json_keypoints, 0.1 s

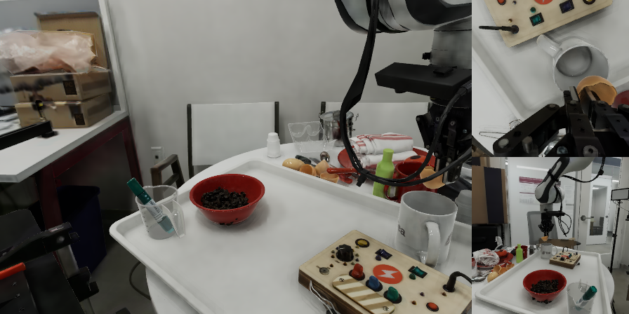R 695 -224 157, -1 -2 -100, 43 90 -3, 6. Camera 156 -364 403, 58 71 -39, 76 -65 -6
{"arm": {"points": [696.1, -220.9, 277.0, 689.4, -235.2, 157.3, 700.4, -212.1, 156.7]}}

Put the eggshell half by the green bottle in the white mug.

{"arm": {"points": [688.7, -223.7, 283.1, 684.3, -232.7, 163.1, 692.7, -214.5, 163.1]}}
